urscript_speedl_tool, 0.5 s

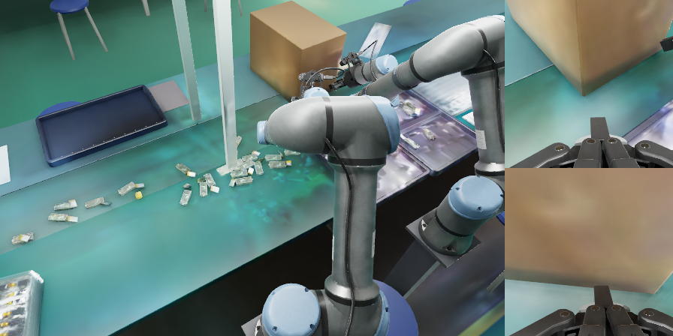R 357 892 1251, -46 70 55, 77 0 64, 0. L 207 821 1055, 3 62 79, 100 0 -4, 0. Camera 956, 0 76 65, 100 0 0

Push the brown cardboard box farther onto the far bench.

speedl(in_tool([-0.002, -0.126, 0.039, 0.00, 0.00, 0.00]), a=5) # right
rq_move(255) # right
speedl(in_tool([-0.044, -0.027, -0.216, 0.00, 0.00, 0.00]), a=5) # left
rq_move(254) # left
